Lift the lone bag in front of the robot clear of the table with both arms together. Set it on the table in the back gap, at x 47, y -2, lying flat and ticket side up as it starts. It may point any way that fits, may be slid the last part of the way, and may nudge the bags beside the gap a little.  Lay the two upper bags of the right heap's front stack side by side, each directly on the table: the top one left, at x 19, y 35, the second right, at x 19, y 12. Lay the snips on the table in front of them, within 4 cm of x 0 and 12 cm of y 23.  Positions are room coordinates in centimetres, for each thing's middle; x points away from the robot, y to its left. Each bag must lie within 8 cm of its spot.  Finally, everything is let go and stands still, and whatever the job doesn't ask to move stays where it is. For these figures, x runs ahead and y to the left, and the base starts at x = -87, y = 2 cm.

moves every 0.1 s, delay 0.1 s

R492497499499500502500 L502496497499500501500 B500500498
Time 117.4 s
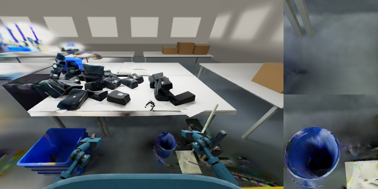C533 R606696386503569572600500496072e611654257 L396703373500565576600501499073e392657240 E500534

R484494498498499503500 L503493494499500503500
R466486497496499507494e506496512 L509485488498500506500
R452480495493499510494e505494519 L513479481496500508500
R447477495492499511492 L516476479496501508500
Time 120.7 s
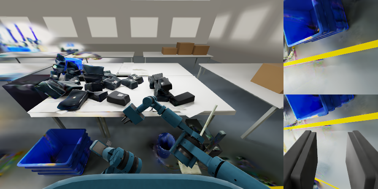C534 R466645366430572502567566467019e565609309 L440646314448575541573564477069e442649260 E500534

Le500498495
B505501499
B510502499
B515503499
B518504499
B519504499
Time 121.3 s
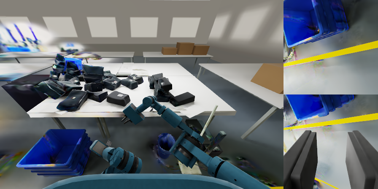C534 R466645367430572502567566467019e565609309 L439646315448575541573564477069e442649261 E500534

B519505498
B519505498
B519505498
B519505499
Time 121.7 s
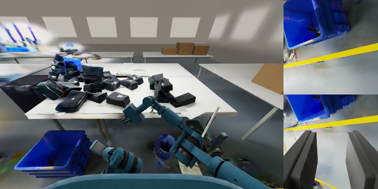C534 R465646370430572501568566467019e565610313 L439647318447575540573564477069e442650263 E500534

B519504499
B519504499
B519504498
B519505498
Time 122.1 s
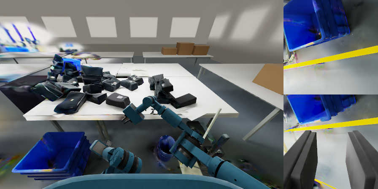C535 R463646368430572502567566467019e562610309 L436647315448575541573564476069e439650261 E500534

B519505498
B519505498
B520505499
B520505499
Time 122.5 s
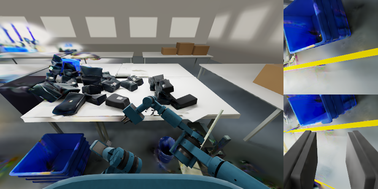C534 R460648368430572502567566467019e560612311 L434649316448575541573564477069e437652262 E500534

B520505499
B519505498
B519504498
B519504498
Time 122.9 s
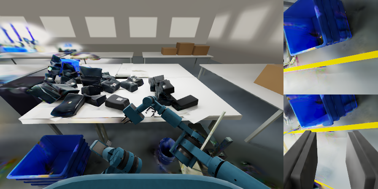C533 R462644371430572501568566468019e563608314 L437645319447575540573564477069e440648264 E500534

B519504498
B519505499
B519505499
B519505499
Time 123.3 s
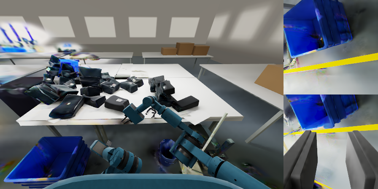C534 R464646371430572501568566468019e564610315 L438647318447575540574564478069e442650264 E500534

B519505499
B519505498
B519505498
B519504498
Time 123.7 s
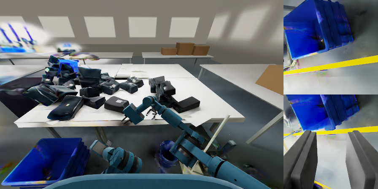C535 R466644373430572501568566467019e566608316 L440645320447575540573564477069e443648266 E500534

B519504498
B519504499
B519505499
B519505499
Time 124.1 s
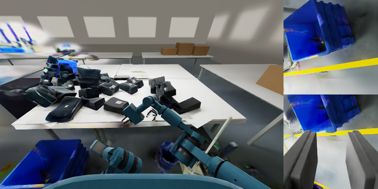C534 R467646366430572501568566468019e567610309 L441647314447575540573564477069e444650260 E500534

B519505498
B519505498
B519505498
B519505499
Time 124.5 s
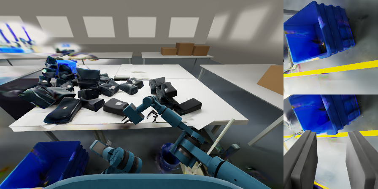C534 R464643368430572501568566468019e564607312 L438644316447575540573564477069e442647262 E500534

B519505499
B519504498
B519504498
B519504499
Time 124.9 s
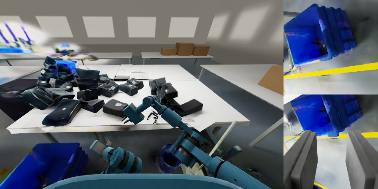C534 R465646371430572501568566468019e565610314 L439648319447575540573564477069e442650265 E500534

B519505499
B519505499
B519505498
B519505498
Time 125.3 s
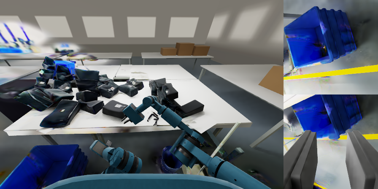C534 R464644370430572501568566468019e564608313 L438645318447575540573564477069e442648264 E500534

B519505498
B519505498
B519505499
B519504499
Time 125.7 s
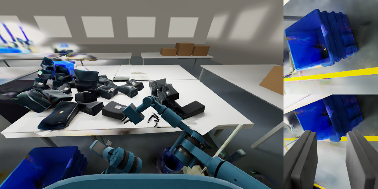C534 R463644370430572501568566468019e563608313 L437646317447575540573564477069e441648263 E500534

B519504498
B519504498
B519505498
B519505499
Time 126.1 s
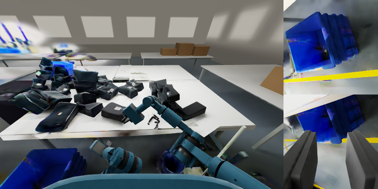C535 R462647368430572500568566468019e563611312 L437648315447575540574564478069e441651261 E500534

B519505499
B520505499
B520505498
B520505498
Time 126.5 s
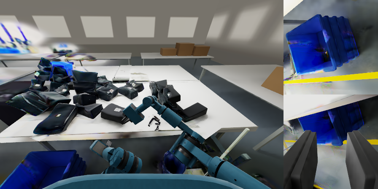C534 R460642372430572502567566467019e559607314 L434644319448575541573564477069e437646265 E500534

B519505498
B519505499
B519504499
B519504499
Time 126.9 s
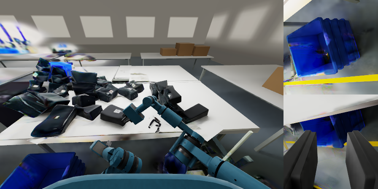C534 R463649368430572501568566468019e563613311 L437650316447575540573564477069e441653262 E500534

B519504498
B519505498
B519505498
B519505499
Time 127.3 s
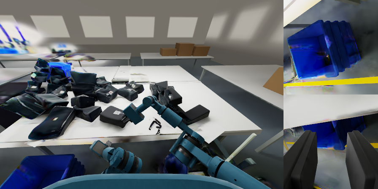C534 R464649369430572501568566468019e564614313 L438651316447575540574564478069e442653262 E500534

B519505499
B519505499
B519505498
B519505498
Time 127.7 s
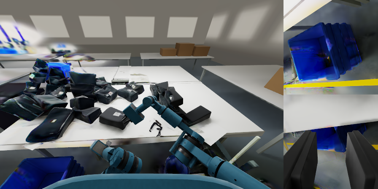C535 R469649365430572502568566467019e568613308 L442650313447575540573564477069e446653258 E500534

B519505498
B519504498
B519504499
B519504499
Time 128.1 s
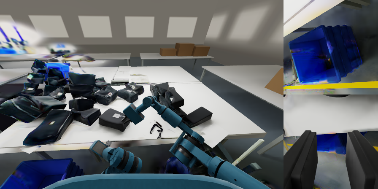C534 R461642370430572501568566468019e561606314 L436644318447575540574564478069e439646264 E500534

B519505499
B519505498
B519505498
B519505498
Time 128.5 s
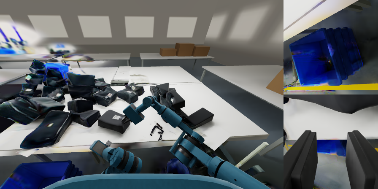C534 R463644371430572502567566467019e563608313 L437645319448575541573564476069e440648265 E500534

B519505499
B519505499
B519505498
B519505498
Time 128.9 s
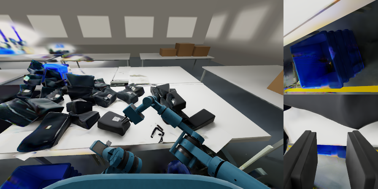C534 R462646370430572502567566467019e561610312 L435647318448575540573564477069e439650263 E500534

B519504498
B519504499
B519504499
B519505499
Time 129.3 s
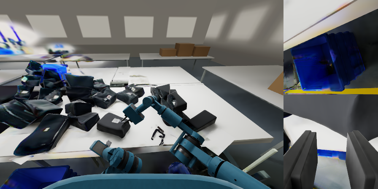C534 R463648366430572500568566469019e564612310 L438649312447575539574564479069e442652258 E500534

B519505498
B519505498
B519505498
B519505499
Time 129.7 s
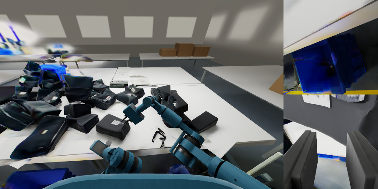C534 R464643371430572502567566467019e564607314 L438644319448575541573564477069e441647265 E500534

B519505499
B519505499
B519505498
B519504498
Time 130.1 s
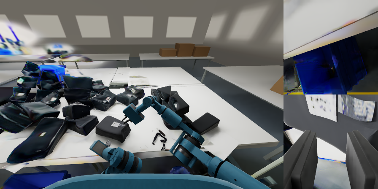C534 R463646371430572502567566467019e563610313 L437647318448575541573564477069e440650264 E500534

B519504498
B519504498
B519505499
B519505499
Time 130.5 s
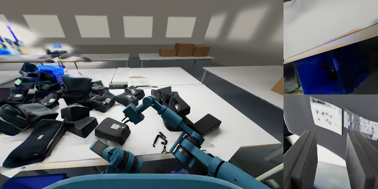C534 R462644366430572502567566467019e562609309 L436646314448575540573564477069e439648260 E500534

B519505499
B519505498
B519505498
B519505498
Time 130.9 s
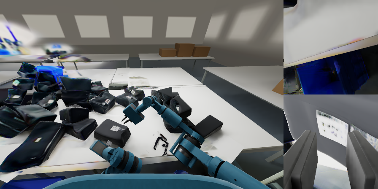C534 R460645369430572502567566467019e560609311 L434647316448575541573564477069e437649262 E500534

B519505499
B519505499
B519505499
B519504498
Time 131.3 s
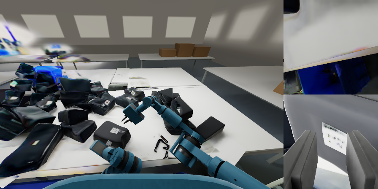C535 R463650373430572502567566467019e563614315 L437651320448575541573564477069e440654266 E500534

B519504498
B519504498
B519505499
B519505499
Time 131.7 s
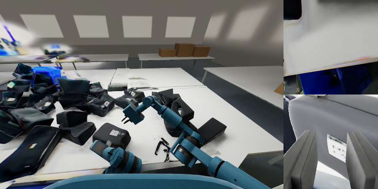C534 R463648369430572502567566467019e562612311 L436649317448575541573564477069e439652263 E500534

B519505499
B519505498
B519505498
B519505498
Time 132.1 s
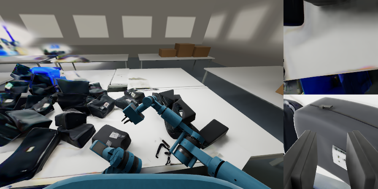C534 R467645369430572501568566468019e567609312 L441646316447575540573564477069e444649262 E500534

B519505498
B519505499
B514504499
B510503499
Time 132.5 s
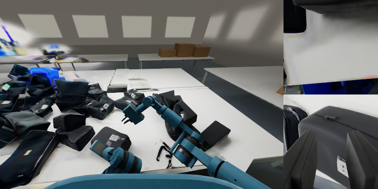C534 R461644370430572502567566467019e561608312 L435645318448575541573564477069e438648263 E500534

B505501500
hold
hold
hold
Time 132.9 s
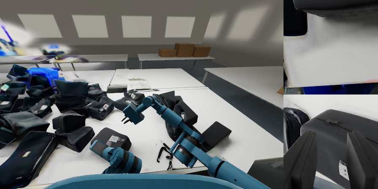C534 R462644371430572501568566467019e562609313 L436646318447575540573564477069e439649263 E500534

R498505499 L501505500500501498500
R496509499501501499500 L502511501500501496500
R491519497501501498492 L504523502500501491500
R488528496501501498492 L506532502501502488500
R488533495502502498493 L506536501500503487500e490511460
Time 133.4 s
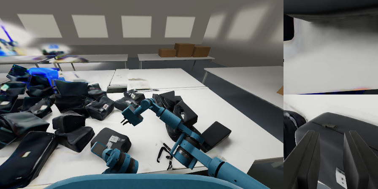C534 R458652370432573504568566468013e561609313 L438654320458580542580555476069e436651256 E500534

R487533494502502497495 L505538501500503487500e486510462
R490533494 L504537501500501490500
R495532495 L502534502500501495500
R498523496 L501524502
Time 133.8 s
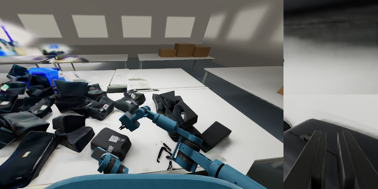C534 R454665368433574506569565468007e559610311 L440669321472585544587542474069e431655245 E500534

R500516497 L499516501
R500508498 L500507501e492502503
R500502499 Le494501505
hold
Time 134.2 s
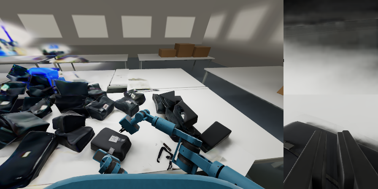C534 R454669367434575506569564468007e559611310 L440674322472585544587542474069e427656243 E500534

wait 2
R499500499 L500500501
R499499497 L501500503
R498500493 L502499507
R498500491 L502499509
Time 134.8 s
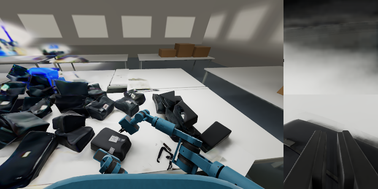C534 R453669366433574506569565468007e560611310 L440674323472585544587542473069e427656244 E500534

R498500492e509501503 L502500508
R498500494e509498505 L502500506e495500512
R500500497 L501498504e494500512
R500498499 L500497503
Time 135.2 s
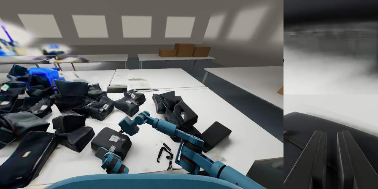C534 R453669364434575507569564468006e562612311 L441674325471586543587542473069e427656248 E500534

R503489502 L503489504
R506481504 L506481506
R507476507 L509476509
R508474508 L510474509e513490528
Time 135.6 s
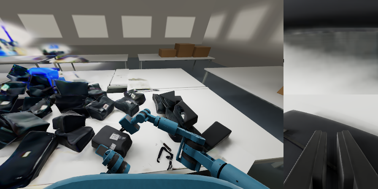C534 R455663366434575507570564468006e565610314 L443668327471586543586543473069e430654253 E500534

R506481506e511489510 L508480507e507492525
R504488504e509492508 L505486506
R503494502 L502493503
R501498500 L501498502
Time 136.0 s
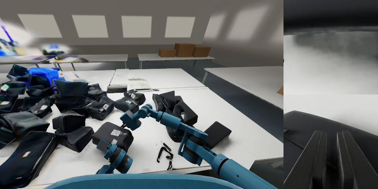C534 R457657368434575507569564468006e568606317 L445662329471586543587542474069e433652260 E500534

hold
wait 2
R504497503501502500500 L502497505500502499500
R509495508501504500500 L504495510501504499500
R521491516500508501500 L510490522503510499500
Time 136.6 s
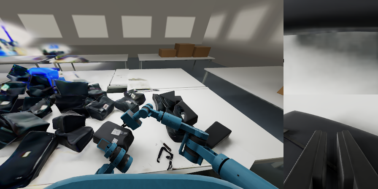C534 R459656370434575510568565466006e571607317 L446661331473585544586542472069e432651263 E500534

R530486524499512502500 L514486531504515499500
R535484527500514502500 L515483537504517499500
R536484528500514501500 L516482539505517498500e484493533
R536484528500514501500 L517482540505517497500e482491535
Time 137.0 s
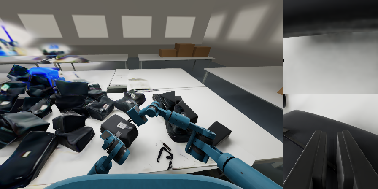C534 R474650381436573522559566453006e581609319 L453655345487583554579542454069e429649272 E500534

R535483527500514502500e519507499 L518481541504517498500
R536484526500514502500e516509496 L518483541504517498500
R535486525500514502500 L518484541504517498500
R534488525500515501500 L518487541503517498500e476484537
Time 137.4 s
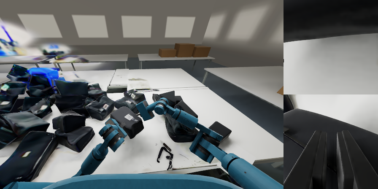C534 R489643392440572536546567442006e590611319 L461648363505580560566542438069e422645285 E500534

R534490524501515501500 L519489542502517498500e472481540
R534492523501515501500e508510494 L519491543501517500500
R535495522501516501500e504512492 L520493542501517500500
R532498520501516501500 L521495542501517500500e479473536
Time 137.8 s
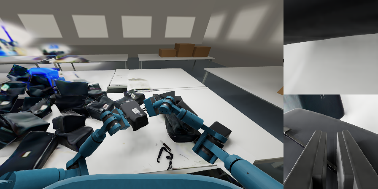C534 R504640403450570550530569434006e594614317 L470645380522579557549541424069e414636300 E500534

R532499520501516500500 L522497543500516501500e479468538
R532501520501517500500 L521499544500516502500
R532503519501517500500e496510493 L524500543500516502500
R530506517500517500500e493510493 L524503540500515502500
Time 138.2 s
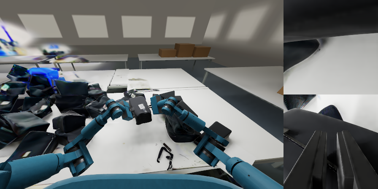C534 R519640411465569563512570430006e595617315 L480646399534580550528542414069e409623313 E500534

R527508516500516500500 L523503539500515501500e502458530
R522510514501513500500 L520506534500513501500e503459526
R518512512501512500500 L516508530500511502500
R514516509500510499500 L515512522500508501500
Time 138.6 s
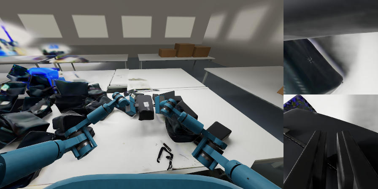C534 R529644418479569569496571429006e593620313 L489650413542581541509542410069e412609323 E500534

R510518507500507499500 L512514518500507501500
R507521504500505500500 L508519512500505501500e508481508
R503524502500504500500 L505520507500503500500e504488505
R499527499 L499525502
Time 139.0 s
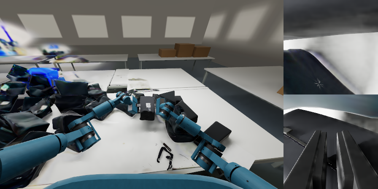C534 R533653420486569571491571430006e591622311 L492658419544581538502542409069e417601326 E500534

R496528497 L498527499
R497529497 L497529498
R497528498 L497528498
R499523498 L497522498
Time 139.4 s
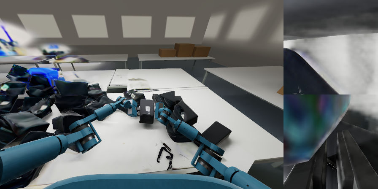C534 R532664419486569571491571430006e590626308 L491670419544581538501542409069e417603325 E500534

R501517498 L497516498e495500501
R502510499 L497509499e494498502
R502505500 L496505500
R501502500 L498502500
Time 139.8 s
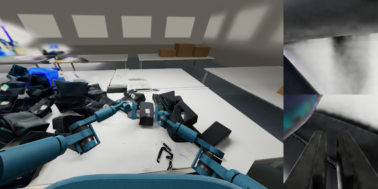C534 R532669419485569571491571430006e589628306 L490674418544581538501542409069e416604325 E500534

hold
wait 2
R506496497500501500500 L493496498500501500500
R511491493500502500500 L487493497500503500500
R508469496 L489474498
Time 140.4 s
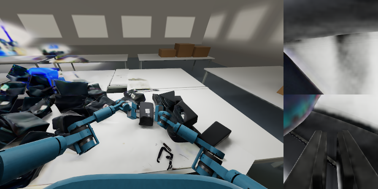C534 R533668417486569571490571430006e591627307 L488673417545581537499542409069e413604326 E500534

R504448501 L495455499500501499500
R508440502500498501500 L507452497501501496500
R515443499500496501500 L515456494500501495500
R527449496501493502500 L528465487499502492500
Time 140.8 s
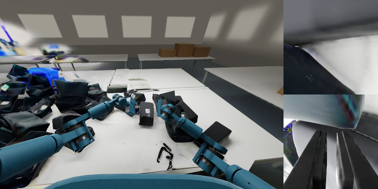C534 R537646416484570570491569429006e597623310 L490655415549579536499542409069e408603327 E500534

R536453493501490503500 L537469484499502490500
R542455492500489503500e538492502 L542474480498502489500
R542454492500489503500e534490502 L544474480498502488500
R542457491500488503500 L544474479498502488500e509501498
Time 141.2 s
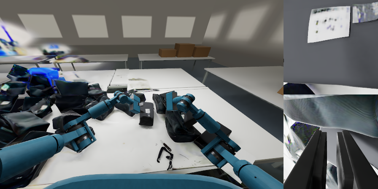C534 R553627412469569566501569428006e613618312 L507643407562571533503539408069e411603326 E500534

R544460490500488503500 L544474479498502489500e509500499
R546467488500489503506 L544474479499502489500
R547472486500489503506e533490494 L545473478499502487500
R549480483500488503505e531494491 L545474477498502487500
